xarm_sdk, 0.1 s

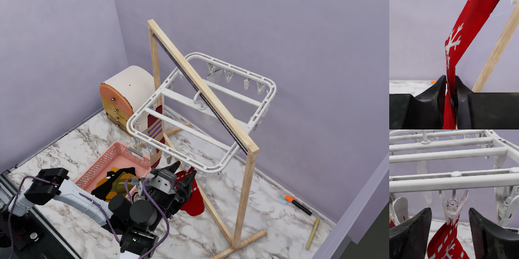R 376 -185 439, 94 17 31, 18 -98 -1, 50. L 379 -186 308, 87 -27 40, -42 -84 35, 12. Camera -86 -638 1371, 48 43 -76, 67 -74 0
right.set_servo_cartesian([376.2, -185.2, 438.8, -2.7, -72.0, -167.0])
right.set_gripper_position(476)
left.set_servo_cartesian([379.4, -186.3, 307.8, 40.9, -57.7, 116.9])
left.set_gripper_position(113)

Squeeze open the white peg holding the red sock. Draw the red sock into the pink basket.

right.set_servo_cartesian([377.1, -189.5, 459.0, -3.8, -69.3, -167.4])
right.set_gripper_position(478)
left.set_servo_cartesian([379.4, -186.3, 307.8, 40.9, -57.8, 116.9])
left.set_gripper_position(0)
